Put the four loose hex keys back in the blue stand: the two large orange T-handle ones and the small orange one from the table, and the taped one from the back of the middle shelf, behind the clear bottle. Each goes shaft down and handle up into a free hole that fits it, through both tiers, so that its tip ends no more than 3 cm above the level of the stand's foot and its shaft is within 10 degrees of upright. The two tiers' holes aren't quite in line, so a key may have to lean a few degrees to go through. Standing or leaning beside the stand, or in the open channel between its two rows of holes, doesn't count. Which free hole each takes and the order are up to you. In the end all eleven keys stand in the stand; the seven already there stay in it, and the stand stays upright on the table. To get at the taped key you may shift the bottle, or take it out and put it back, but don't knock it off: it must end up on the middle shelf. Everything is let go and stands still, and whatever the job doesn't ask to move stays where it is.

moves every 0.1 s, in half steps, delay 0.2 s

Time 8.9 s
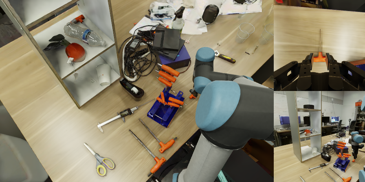C562 R578744378511599489431500428028

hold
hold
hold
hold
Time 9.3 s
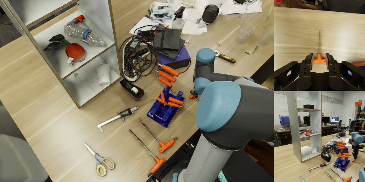C562 R579744377511599488430500428028

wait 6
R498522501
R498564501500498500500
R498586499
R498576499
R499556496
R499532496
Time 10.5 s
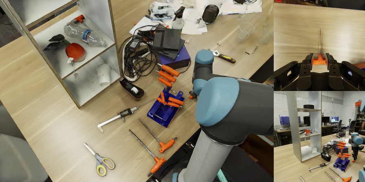C562 R579750378511599489431500428028

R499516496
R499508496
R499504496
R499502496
